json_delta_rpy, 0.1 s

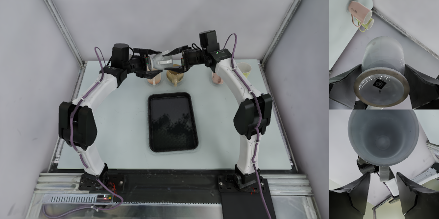R 428 17 334, 22 91 -36, -63 -15 -76, 50. L 465 56 296, 60 -70 -38, 57 5 82, 75. Camera -178 4 947, 52 3 -86, 2 -100 -2

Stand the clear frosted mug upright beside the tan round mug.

{"right": {"position": {"x": -0.1, "y": -0.3, "z": 0.1}, "grip": 0.58}, "left": {"grip": 0.41}}
